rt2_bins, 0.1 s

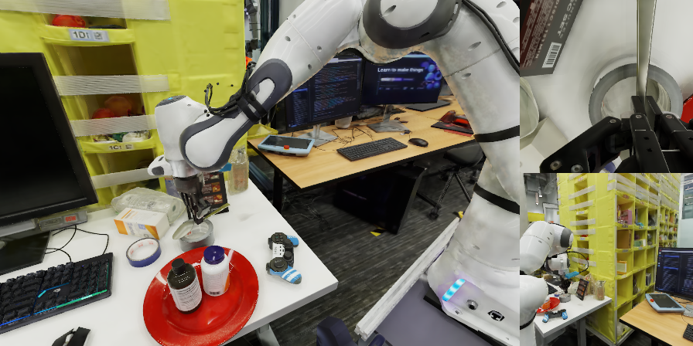R 377 -548 78, -5 1 -100, -11 99 1, 8. Camera 579 -16 533, -55 -68 -49, -78 63 0

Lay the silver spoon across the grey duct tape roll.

0 128 128 127 128 128 128 255
